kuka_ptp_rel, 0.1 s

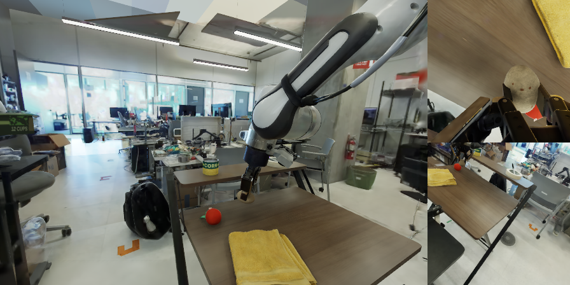R joints 12 50 2 -90 5 150 -31, 710 198 109, 15 12 -98, -65 76 0, 32. Camera 266 513 372, 90 -39 -17, -39 -92 3

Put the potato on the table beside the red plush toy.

PTP_REL {A1 0.29, A2 1.86, A3 -0.49, A4 2.12, A5 0.26, A6 -0.21, A7 1.54}
GRIP(0.0)
